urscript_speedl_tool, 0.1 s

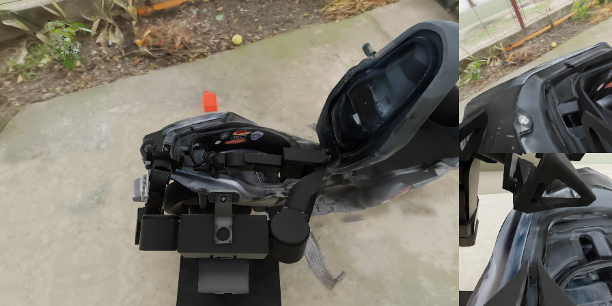R -160 1078 489, -95 33 0, 0 -1 100, 9. L -276 1019 552, 1 36 93, 95 29 -12, 99. Camera 2066, -2 89 46, 100 2 0

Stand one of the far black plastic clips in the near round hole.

speedl(in_tool([-0.002, 0.003, 0.002, 0.00, 0.00, 0.00]), a=5) # right
rq_move(243) # right
speedl(in_tool([0.000, 0.000, 0.000, 0.00, 0.00, 0.00]), a=5) # left
rq_move(2) # left
